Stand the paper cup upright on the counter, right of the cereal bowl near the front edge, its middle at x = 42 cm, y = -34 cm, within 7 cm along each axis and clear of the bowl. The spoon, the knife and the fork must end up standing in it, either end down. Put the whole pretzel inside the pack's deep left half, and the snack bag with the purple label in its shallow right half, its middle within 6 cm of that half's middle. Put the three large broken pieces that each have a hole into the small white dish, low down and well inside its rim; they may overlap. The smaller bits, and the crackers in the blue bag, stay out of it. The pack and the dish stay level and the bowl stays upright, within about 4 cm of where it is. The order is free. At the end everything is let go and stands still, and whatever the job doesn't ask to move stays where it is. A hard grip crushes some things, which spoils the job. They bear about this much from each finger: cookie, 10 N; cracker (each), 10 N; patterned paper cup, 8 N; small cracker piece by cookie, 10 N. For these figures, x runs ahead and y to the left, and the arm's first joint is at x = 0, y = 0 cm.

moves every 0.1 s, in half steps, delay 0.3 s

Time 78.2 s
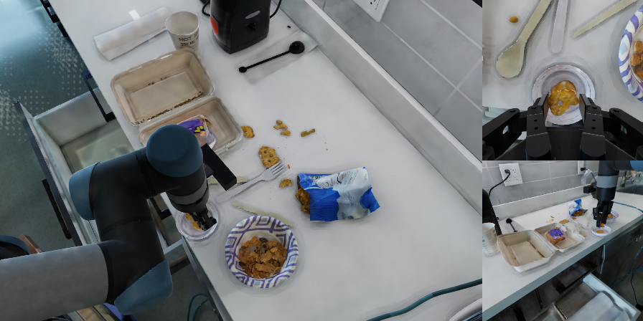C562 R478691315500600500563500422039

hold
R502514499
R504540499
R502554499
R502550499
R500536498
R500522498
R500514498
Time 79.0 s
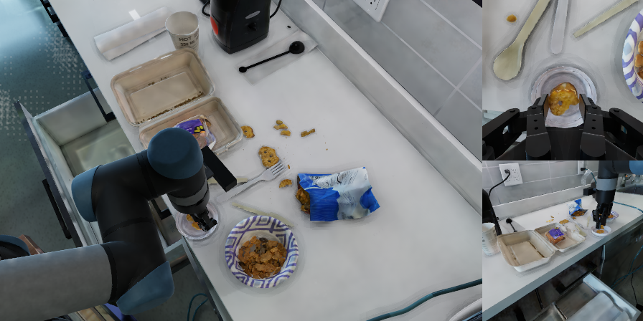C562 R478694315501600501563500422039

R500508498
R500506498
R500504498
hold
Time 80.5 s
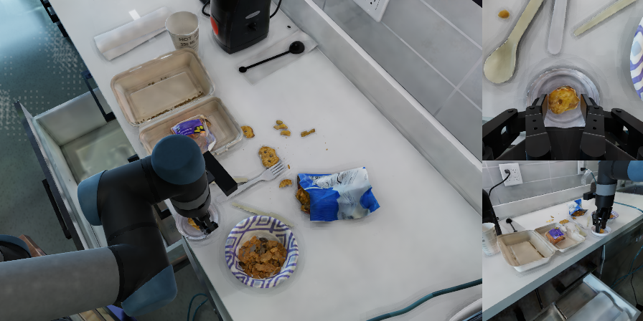C562 R478698315500600500563500422043

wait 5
R500486500
R500472500
R500446502512490493540
R503422503524482485540
R503430503524482485540
R501448502519486488540
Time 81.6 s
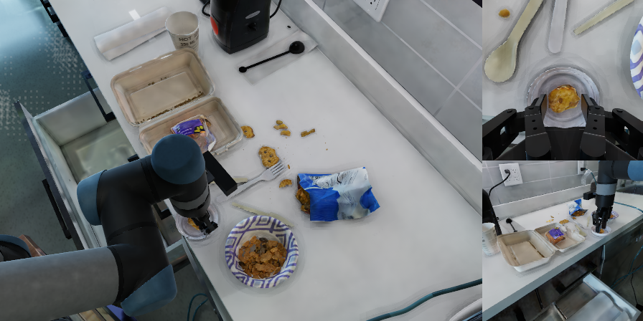C562 R478698315500600500563500422044

R501468502512492493531
R501482502505496495516
R501490502
R500494502
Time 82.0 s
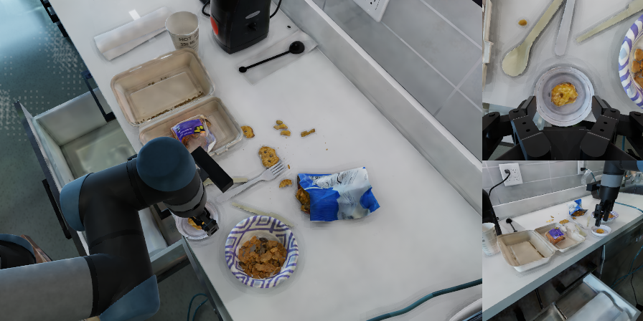C562 R478690315504600509568504427076

R500496500
hold
hold
R504500507500498498500
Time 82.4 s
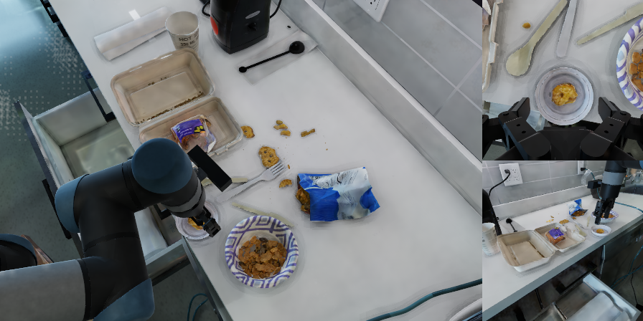C562 R478688315506599511569504428085

R514496528503496495500
R529492560509492490500
R546484601514486483500
R558478645522482476500
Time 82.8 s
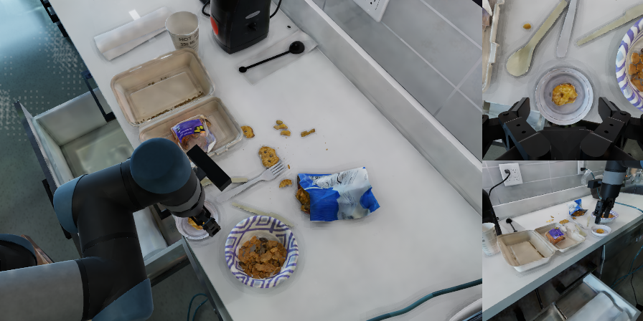C562 R479688315506599511569503428085

R562472689530476470500
R558466732537470466500
R544464765542466463500
R527472714534472471500
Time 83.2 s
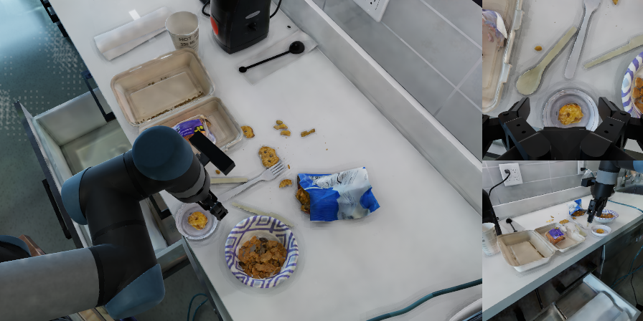C562 R483686326512598517573502432085

R507470732538470472500
R482472749541468473500
R457470776548462472500
R458478720538470478500
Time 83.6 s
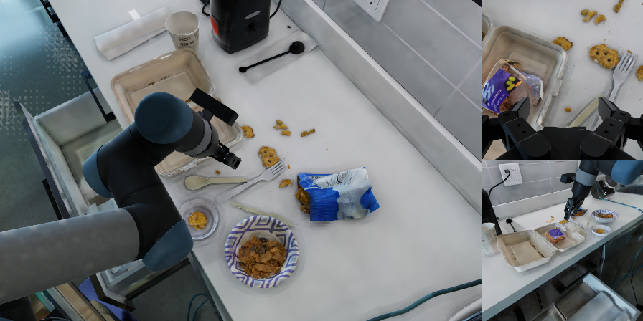C562 R489682353523591534581501442085

R434480725540468479500
R412482722541466481500
R391484725543464482500
R374486717545464484500
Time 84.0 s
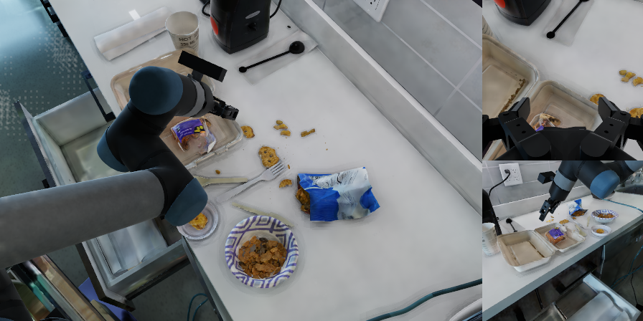C562 R487679379527582550588500452085

R372490692540466487500
R383494655535470490500
R407498614526478494500
R437502573515486495500
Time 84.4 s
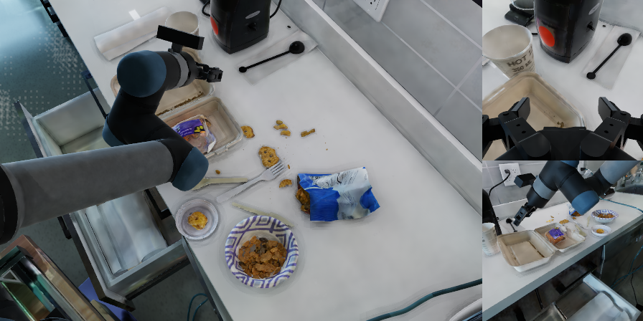C562 R475676408524568569594500467085

R463504543509492498500
R480504524
R491506512
R496506507
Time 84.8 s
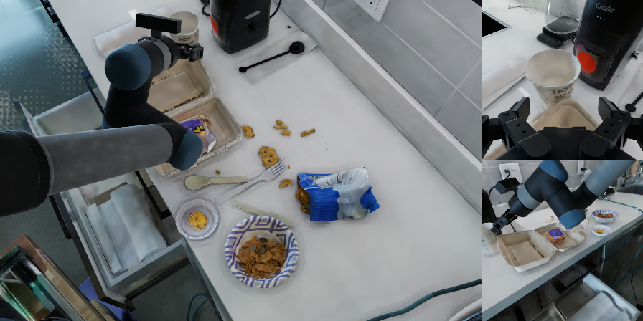C562 R463675423519558579597500477085

R499506506
R499504506
R499504504
hold
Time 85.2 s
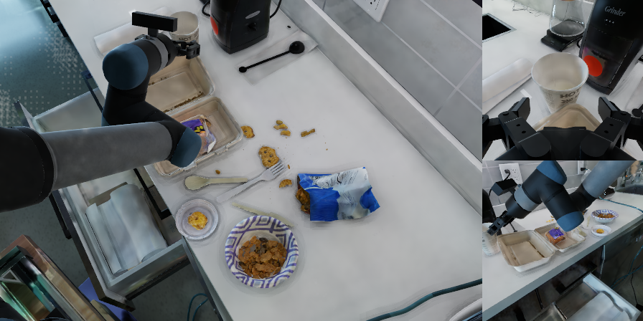C562 R461675425518557580598500478085

hold
hold
hold
hold
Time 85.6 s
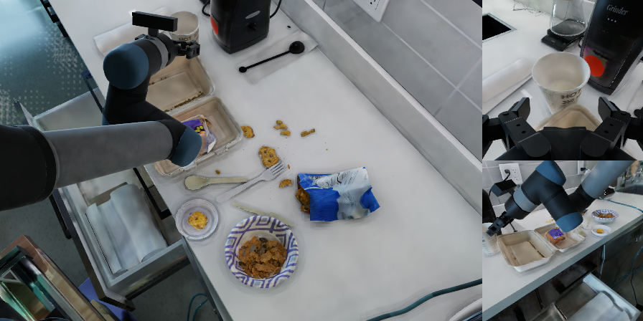C562 R461675425518557580598500478085

R508516529
R517554586
R520574614
R517568601
R510550572
R504530542
R501514521
R502506511
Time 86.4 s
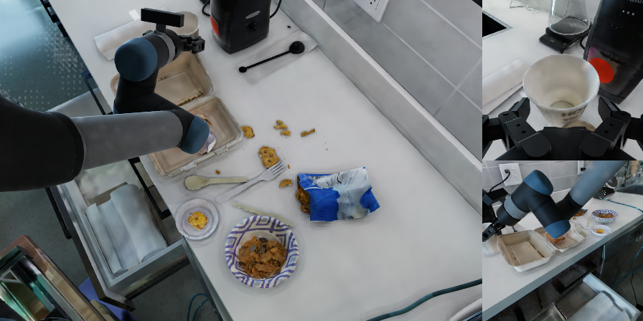C562 R463682436518558580598500478085

R501502504
hold
hold
hold
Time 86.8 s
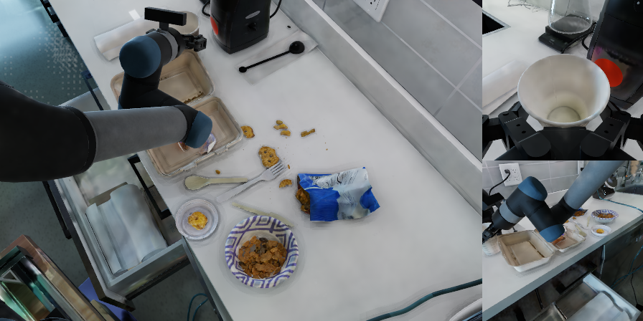C562 R464685440518558580598500478085

hold
R500500498500500500495
R500500498500500500495
R500500498500500500495
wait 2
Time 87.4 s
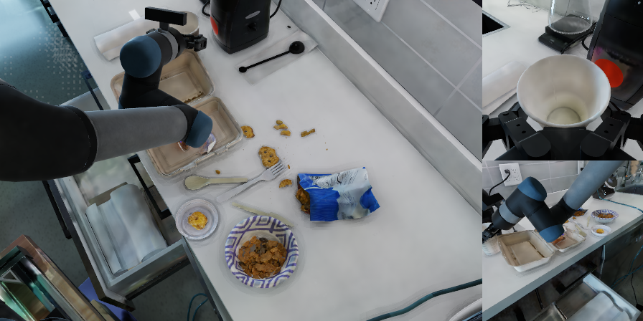C562 R464685440518557580598500478085

hold
hold
hold
hold
